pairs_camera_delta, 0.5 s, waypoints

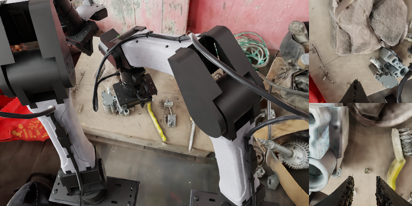R -49 7 758, 0 50 87, 93 -31 18, 25. L -175 -140 719, 24 48 85, 84 33 -43, 0. Camera 701, 0 -50 -87

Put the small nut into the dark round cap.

R: position x=+5 y=+18 z=+19 rotation rx=-0.8 ry=+0.6 rz=-0.2 grip=-1
